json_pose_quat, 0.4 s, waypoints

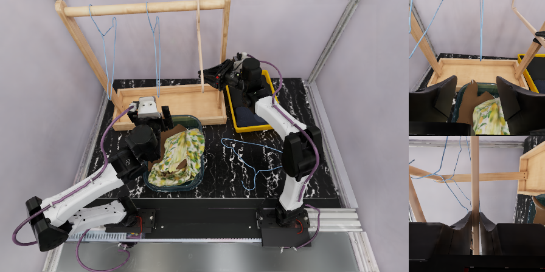R 459 11 360, 57 82 -5, 0 -6 -100, 12. L 293 172 362, 100 9 2, 9 -100 2, 70. Camera -167 -8 966, 50 2 -86, 1 -100 -2
{"right": {"position": [0.459, 0.011, 0.360], "rotation": [0.654, -0.696, 0.201, -0.218], "gripper": 0.012}, "left": {"position": [0.293, 0.172, 0.362], "rotation": [0.024, -0.697, -0.039, -0.715], "gripper": 0.070}}

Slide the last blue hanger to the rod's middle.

{"right": {"position": [0.461, 0.008, 0.359], "rotation": [0.654, -0.695, 0.201, -0.219], "gripper": 0.000}, "left": {"position": [0.292, 0.167, 0.354], "rotation": [0.034, -0.707, -0.024, -0.706]}}
